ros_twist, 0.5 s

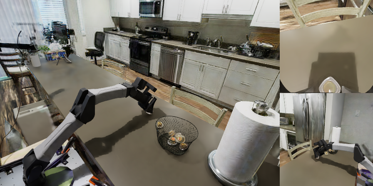R 647 -2 28, 74 -17 -65, -22 -97 0, 58. Camera 74 -534 578, 59 65 -48, 75 -66 3

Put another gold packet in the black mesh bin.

twist: {linear: {x: 0.000, y: 0.000, z: 0.000}, angular: {x: 0.00, y: 0.00, z: 0.00}}
gripper: {position: 0.058}
